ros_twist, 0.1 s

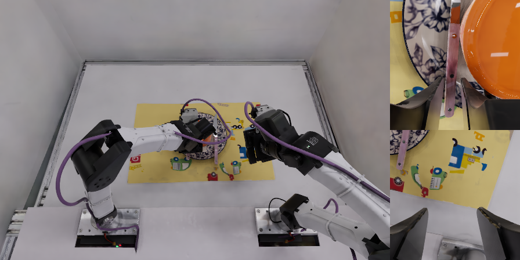R 190 -193 174, 55 14 -82, 26 -97 1, 59. L 269 35 41, 53 5 -84, 7 -100 -1, 21. Camera -111 12 851, 49 0 -87, 0 -100 0

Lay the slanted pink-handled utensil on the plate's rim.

right_twist: {linear: {x: 0.000, y: 0.000, z: 0.000}, angular: {x: 0.00, y: 0.00, z: 0.00}}
right_gripper: {position: 0.060}
left_twist: {linear: {x: -0.029, y: 0.006, z: 0.069}, angular: {x: 0.00, y: 0.00, z: 0.00}}
left_gripper: {position: 0.021}
